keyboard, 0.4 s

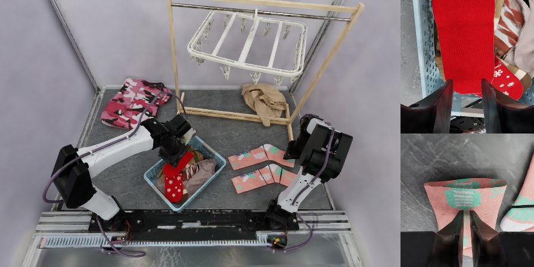R 426 867 477, 9 99 -8, -40 -4 -92, 7. L -92 759 391, 17 96 23, 80 0 -60, 32. Camera 891, 2 82 57, 100 -2 0

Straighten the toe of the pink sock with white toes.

R> r1 w1 k3 l7 x5 L> x1
